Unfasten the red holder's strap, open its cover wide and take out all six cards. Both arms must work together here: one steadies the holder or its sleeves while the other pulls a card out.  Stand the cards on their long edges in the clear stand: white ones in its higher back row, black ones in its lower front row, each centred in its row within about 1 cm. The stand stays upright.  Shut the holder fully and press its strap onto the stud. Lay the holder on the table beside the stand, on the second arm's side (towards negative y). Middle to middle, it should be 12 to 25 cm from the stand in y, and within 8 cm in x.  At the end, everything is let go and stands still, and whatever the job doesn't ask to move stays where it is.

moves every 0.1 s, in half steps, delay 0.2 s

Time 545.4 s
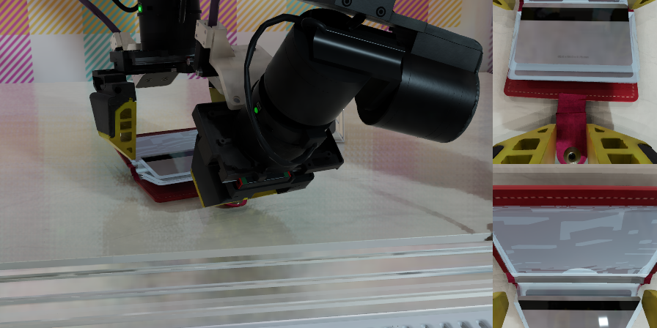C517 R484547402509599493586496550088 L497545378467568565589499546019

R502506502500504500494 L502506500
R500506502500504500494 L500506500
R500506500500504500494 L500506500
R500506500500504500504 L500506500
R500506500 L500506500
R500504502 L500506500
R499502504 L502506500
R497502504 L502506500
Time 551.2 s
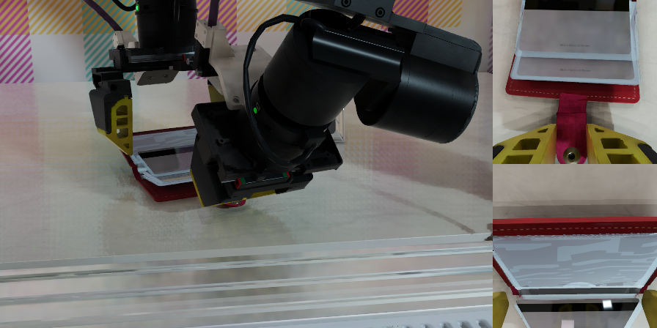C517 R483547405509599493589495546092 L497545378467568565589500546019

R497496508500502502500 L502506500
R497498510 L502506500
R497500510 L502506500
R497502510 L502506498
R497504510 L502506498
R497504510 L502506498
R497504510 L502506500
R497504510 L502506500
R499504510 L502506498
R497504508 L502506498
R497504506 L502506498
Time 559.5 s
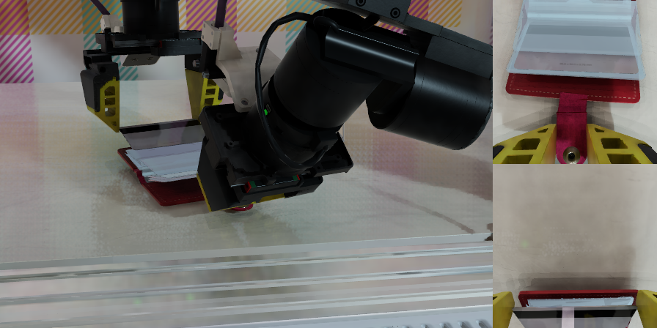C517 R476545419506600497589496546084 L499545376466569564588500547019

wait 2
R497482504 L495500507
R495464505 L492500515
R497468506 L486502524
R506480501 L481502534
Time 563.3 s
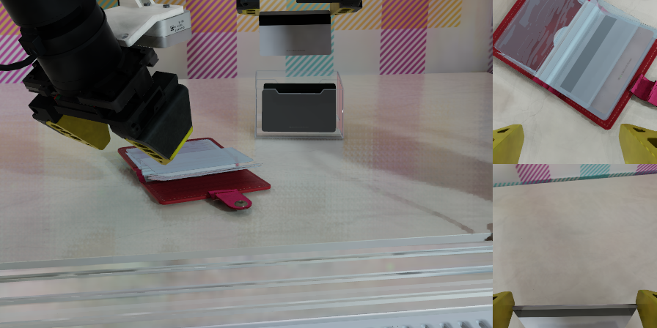C517 R514515456502554584600496500084 L475536384532582547582501443066

R498504498 L549454527504556484500
R498504498 L546462519504542486500
R498504498 L539468513501536490500
R498504498 L535470513499534490500
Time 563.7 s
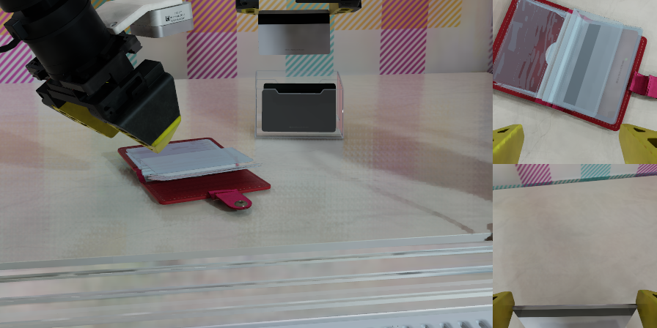C517 R513515456502553584600496500084 L475534388544582536565498424066

R500504498 L529468520497534490500
R500504500 L527468522499534490500
R500504498 L528472514499528490500
R500504498 L531474506501520490500
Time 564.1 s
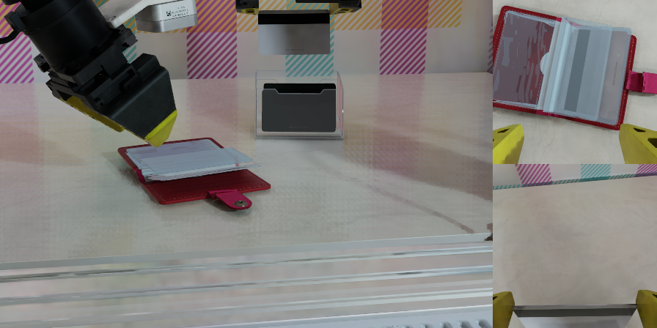C517 R513515456502553584600496500084 L475534390548583529556496417066

R500504498 L530476504501514490500
R500504500 L529474508501510490500
R500504498 L529474510501508490500
R500504498 L527474510501506490500
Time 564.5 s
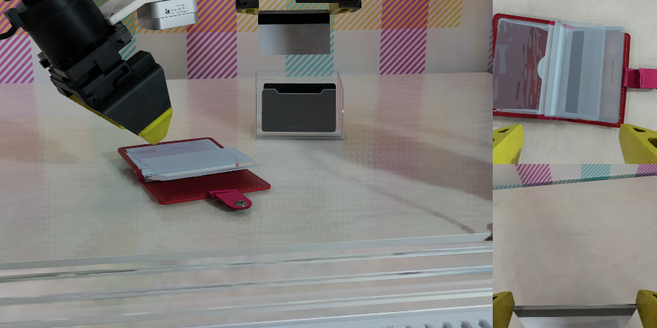C517 R513515456502553584600496500084 L475533391550583525550496413066

R498504498 L523478509501504492500
R500504500 L516488504
R500504500 L508496501
R500504500
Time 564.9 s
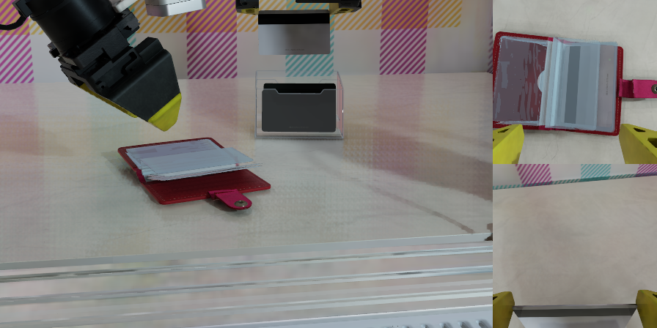C517 R513515456502553584600496500084 L478531392554581524548495412066

R498504498
R498504498
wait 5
R508506517496506499500
R514508532494512501500
R510514530496512501500
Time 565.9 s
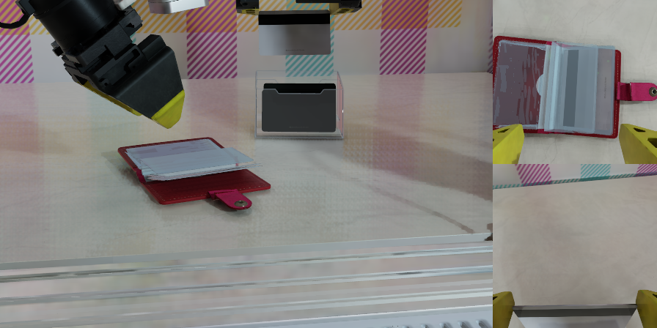C517 R514515456502554584600496500084 L478531392554581524547494412066

R503516521497510504500
R497520506499506504500
R496520501501504506500
R496526499501504506500
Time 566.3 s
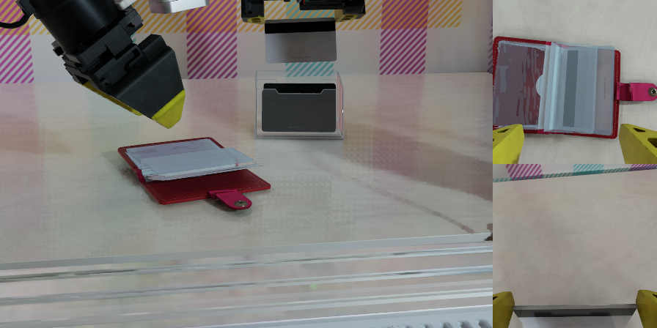C517 R516518458506556583600493497084 L478531392554581524547494412066

R496532497503504506500
R494524503503504506500
R493520505505504507500
R489516505505504509500
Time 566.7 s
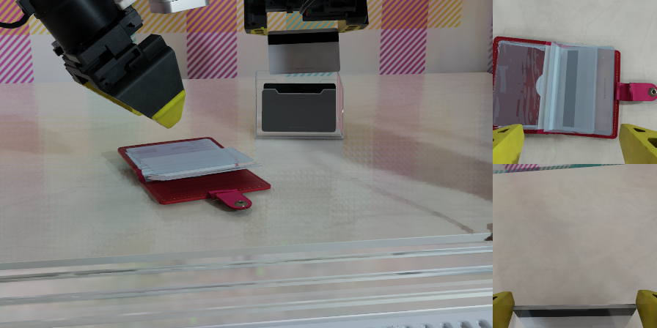C517 R517522457507557582600492497084 L478530392554581524547494412066

R492522501505504507500
R492528499503504506500
R493534495501504506500
R491540493
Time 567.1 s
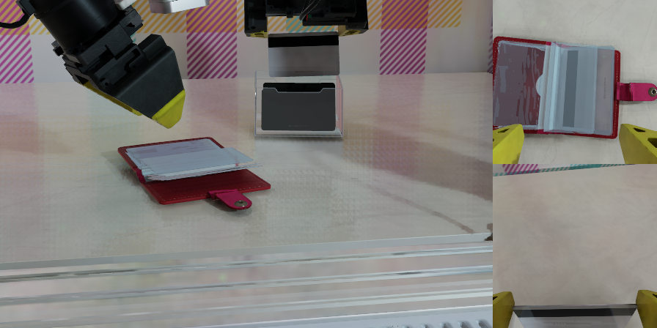C517 R517522458507555583600494496084 L478530392554581524547494412066

R491540491
R491540489494502503500
R491540489494500503500
R490540486492500503500
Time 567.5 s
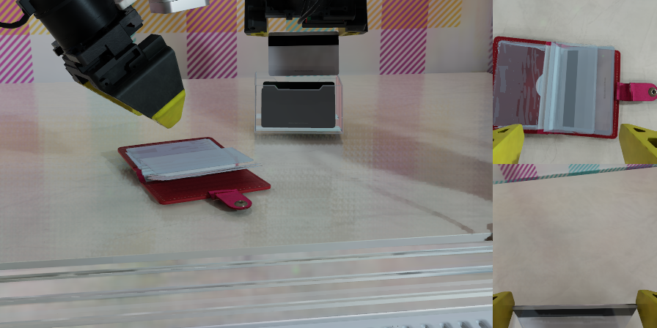C517 R517522459507553585600495495084 L478530392554581524547494412066

R490540486492500501500
R493536489492500501500
R495520493
R496500499
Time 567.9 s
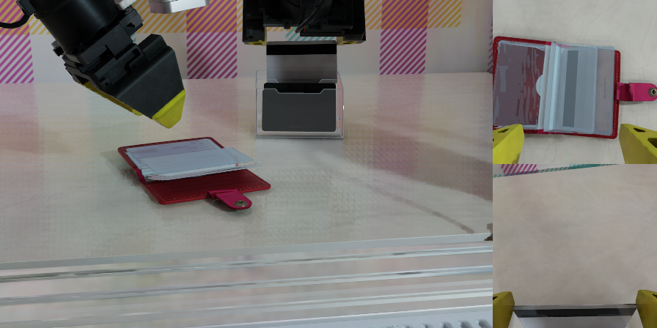C517 R516527457508555583600494495084 L478530392554581524547494412066

R496492501
R496492501
R497492504
R497492504
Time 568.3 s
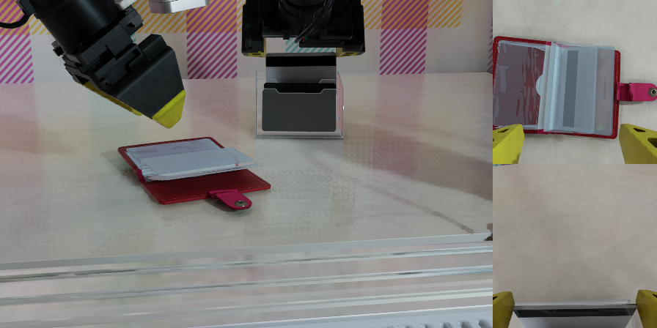C517 R516528457507556582600495494084 L478530392554581524547494412066

R497492504
R497492504
R497492504
R497492504
R497492504
R497492504
R497492504
R497494504
R500496502
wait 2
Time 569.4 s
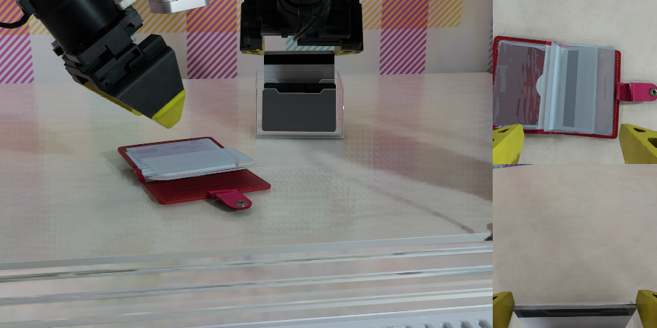C517 R516527457507556583600496494084 L478531392554581524547494412066

hold
R500506500
R498512500
R498512500
R498518500
R498524500
R498524500
R500526500
R500524498
R500524498
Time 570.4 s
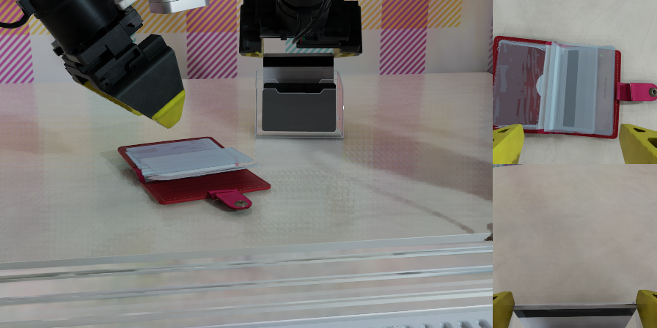C517 R515528457507556583600496495084 L478531392554581524547494412066

R503524496
R503524496
R505522495
R505522495
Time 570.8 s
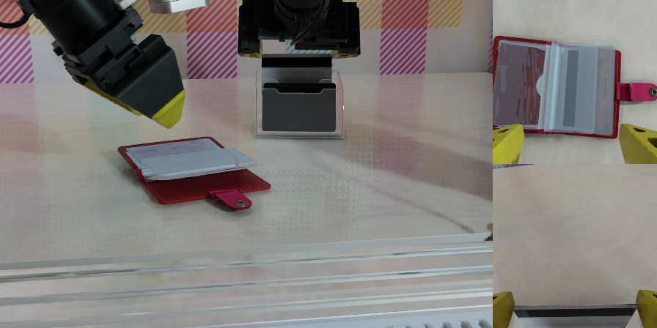C517 R515528458507556583600497494084 L478531392554581524547494412066

R505522495
R505522495
R503514496
R500504498
